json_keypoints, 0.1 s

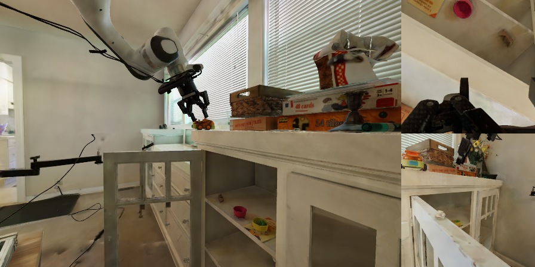R 628 64 441, 45 -7 -89, -27 94 -21, 60. Camera 192 -462 394, 64 77 -3, 77 -64 0
{"arm": {"points": [574.3, 72.9, 547.6, 639.2, 26.8, 449.3, 617.4, 101.8, 432.2]}}

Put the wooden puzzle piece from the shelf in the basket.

{"arm": {"points": [575.3, 78.1, 498.9, 639.4, 36.0, 398.3, 618.8, 112.2, 385.1]}}
